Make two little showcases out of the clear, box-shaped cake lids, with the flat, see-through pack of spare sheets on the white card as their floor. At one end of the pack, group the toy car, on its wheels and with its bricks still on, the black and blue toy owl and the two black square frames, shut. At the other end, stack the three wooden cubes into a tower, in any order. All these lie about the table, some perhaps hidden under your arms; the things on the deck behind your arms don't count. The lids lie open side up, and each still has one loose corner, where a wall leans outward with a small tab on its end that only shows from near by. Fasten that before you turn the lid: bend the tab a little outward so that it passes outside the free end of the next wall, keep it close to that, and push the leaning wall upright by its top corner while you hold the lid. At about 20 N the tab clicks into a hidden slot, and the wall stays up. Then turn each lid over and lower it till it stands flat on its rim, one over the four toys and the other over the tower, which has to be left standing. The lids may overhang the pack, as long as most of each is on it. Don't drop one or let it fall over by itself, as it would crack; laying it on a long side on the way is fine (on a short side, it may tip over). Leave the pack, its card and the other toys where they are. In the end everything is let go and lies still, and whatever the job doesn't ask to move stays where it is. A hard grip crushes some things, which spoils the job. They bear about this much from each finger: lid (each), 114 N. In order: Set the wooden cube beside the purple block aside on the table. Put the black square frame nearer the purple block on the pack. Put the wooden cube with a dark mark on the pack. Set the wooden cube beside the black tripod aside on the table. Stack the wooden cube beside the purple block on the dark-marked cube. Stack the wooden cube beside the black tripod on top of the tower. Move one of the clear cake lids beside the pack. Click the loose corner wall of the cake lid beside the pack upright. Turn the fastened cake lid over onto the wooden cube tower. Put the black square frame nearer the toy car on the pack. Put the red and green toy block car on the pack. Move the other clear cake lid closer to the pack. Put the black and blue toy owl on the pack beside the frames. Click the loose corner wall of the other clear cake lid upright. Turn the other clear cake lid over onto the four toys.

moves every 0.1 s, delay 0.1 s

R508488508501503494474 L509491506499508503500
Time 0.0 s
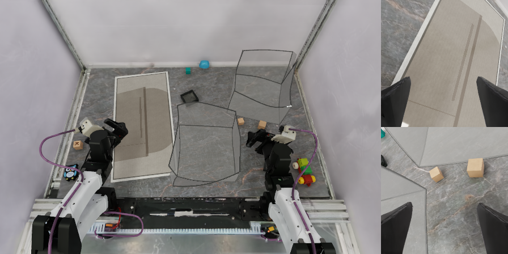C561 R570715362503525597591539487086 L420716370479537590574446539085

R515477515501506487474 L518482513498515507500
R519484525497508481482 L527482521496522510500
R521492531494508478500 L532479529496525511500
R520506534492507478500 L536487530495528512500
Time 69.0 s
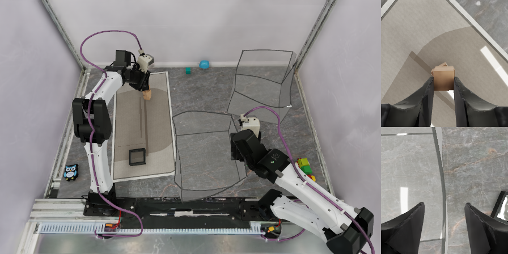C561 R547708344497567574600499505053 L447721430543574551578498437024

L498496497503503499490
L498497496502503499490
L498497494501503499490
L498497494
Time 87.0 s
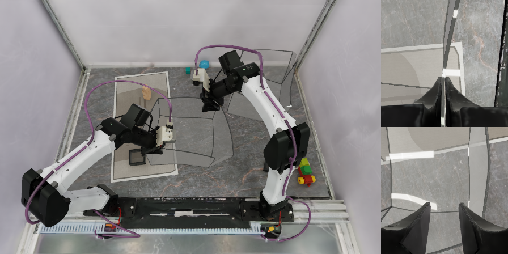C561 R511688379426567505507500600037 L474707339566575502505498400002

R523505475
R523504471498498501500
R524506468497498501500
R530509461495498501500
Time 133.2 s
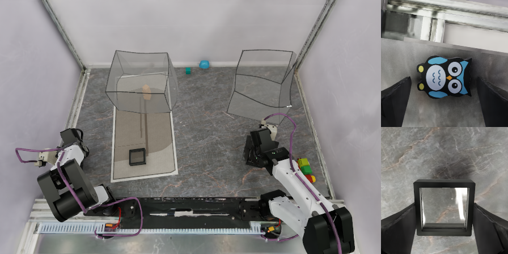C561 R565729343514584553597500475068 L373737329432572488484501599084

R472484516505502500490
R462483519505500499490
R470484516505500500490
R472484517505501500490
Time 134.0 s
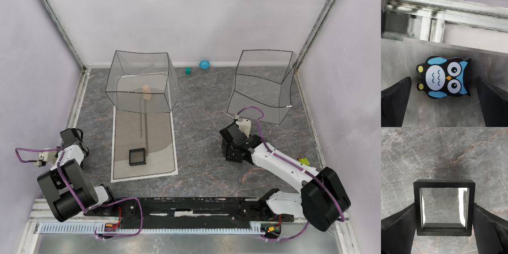C561 R543728348509584553599498485068 L373737330432572488484501599084

R470484518505501500490
R461484519505499499490
R456485518504497499490
R458486517504498499490
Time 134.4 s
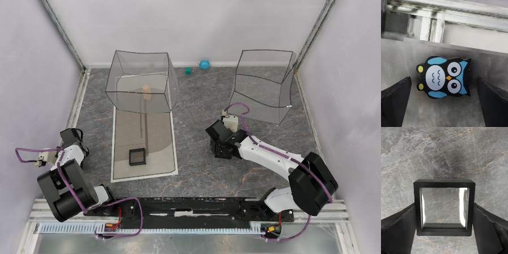C561 R532728352507584553599499489068 L373737330432572488484501599084

R460485517503498499490
R460485517503498499490
R461486516503498498490
R462487514503498497490
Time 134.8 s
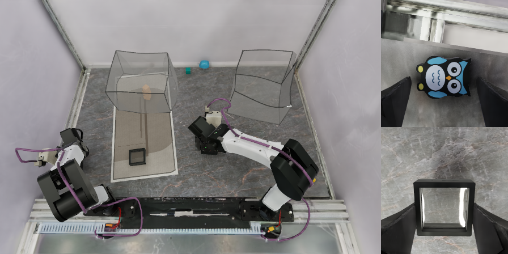C561 R517727356503584554600500494068 L373737330432572488484501599084

R462487514502498497490
R462487514502498497490
R464487514502498497490
R464487513502498496490
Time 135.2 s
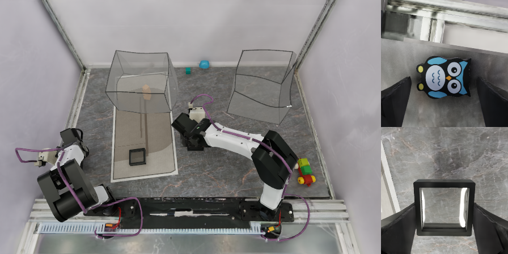C561 R503726360501584554600499499068 L373737330431572488484501599084

R464488512502497496490
R464488513502497496490
R465488513502497496490
R465488513502497496490
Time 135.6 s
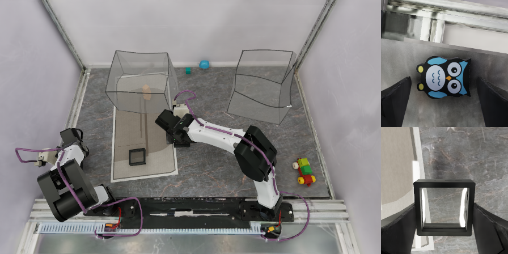C561 R488726364498584554600499504068 L372737330431572488484501599084

R465488513502497496490
R478489509502498496490
R479490510503498497490
R478491511503498498490
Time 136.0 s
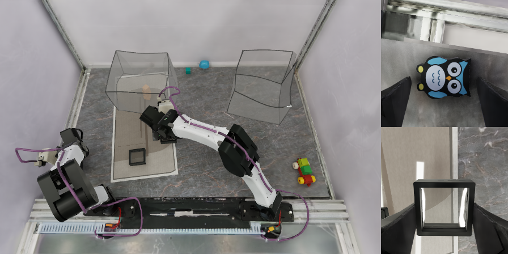C561 R475726368496584554600500508068 L372737330431572488484501599084

R468490516505498501490
R473491513505498500490
R486503507503498498490
R496509504502499496490
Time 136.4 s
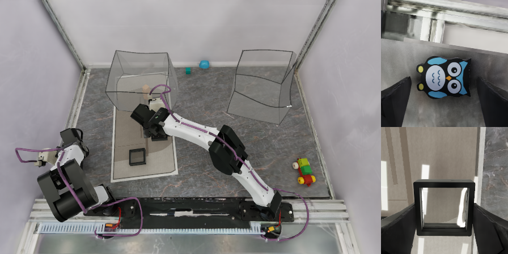C561 R464728372492583556599503510068 L372737330431572488484501599084

R500510505502499496490
R500510505503500497490
R501508505503500498490
R502505505504500499490
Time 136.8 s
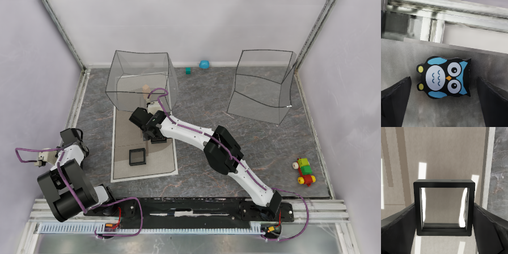C561 R464733371493584555599501511068 L372737330431572488484501599084

R503502505503500498490
R503500504503500498490
R502498505504500499490
R503500504503500498490
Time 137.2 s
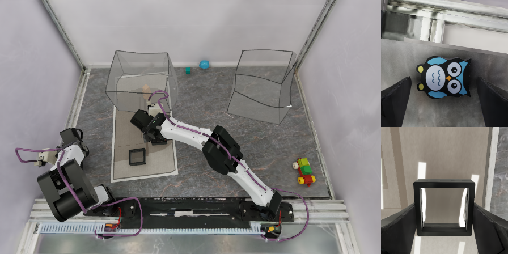C561 R464736371493583555599501510068 L372737330431572488484501599084

R504500504503500498490
R503498504503500498490
R504499504503500498490
R505498504503500497490
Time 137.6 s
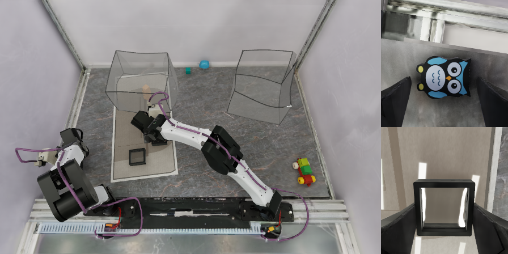C561 R464738371493583555599501510068 L372737330431572488484501599084

R504496504503500497490
R504496503502500497490
R505496504502500497490
R504495504502500497490
R504496503502500497490
R504495503502500498490
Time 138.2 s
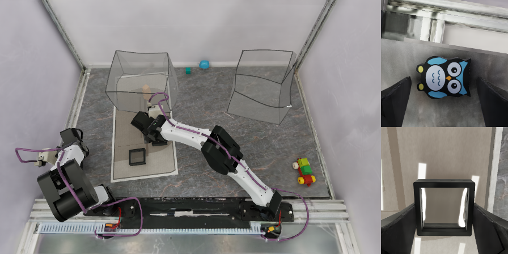C561 R464739371493583555599501511068 L372737330431572488484501599084

R504495503
R503495502
R502496502
R500496501
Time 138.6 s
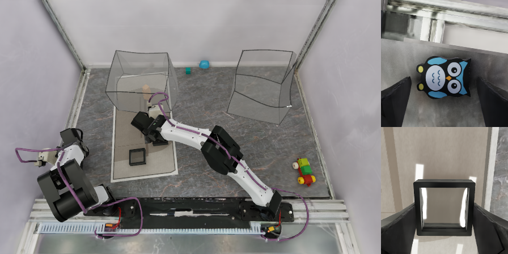C561 R465739372495583556599499511068 L372737330431572488484501599084

R499496501
R499496500
R498496501
R498496500
R498496500
R499497500
R499497501
R499497501
R499497500
R499497500
R499497500
R499497500
R499497500
R499497500
R501496499500500499514
R504496498499500498514
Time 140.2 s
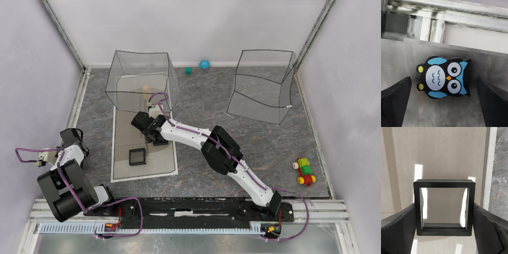C561 R465738372496583556599498511068 L372737330431572488484501599084

R505490497499500498514
R507485497498500497500
R504476497499500498500
R501467499500500500500
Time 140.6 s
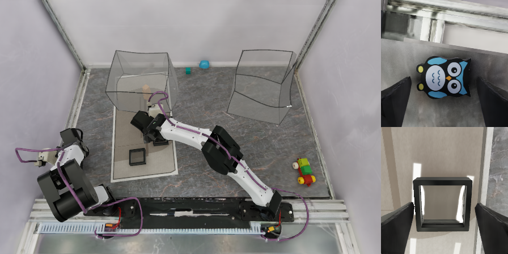C561 R466736371497583556599497511081 L372737330431572488484501599084

R502461500501499502500
R505459500502499503500
R520464495
R532470491
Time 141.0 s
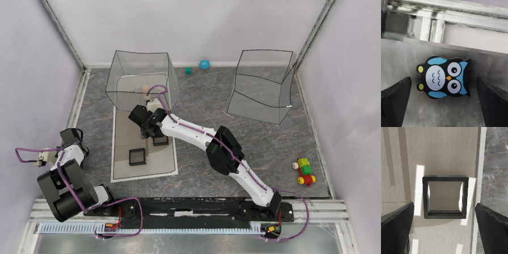C561 R465726372494582557599500511081 L372737330431572488484501599084

R536482490
R539491492
R538498495498500501500
R543505492497500499500
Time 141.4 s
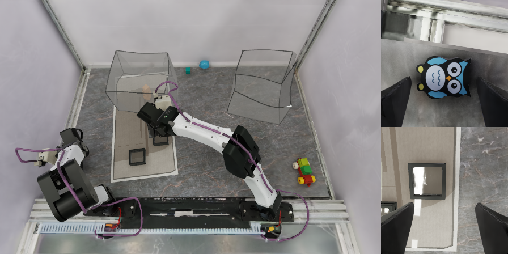C561 R476717368493581558599500512081 L372737330431572488484501599084

R530503494
R528501494
R529502491498498501500
R540506487496498500500
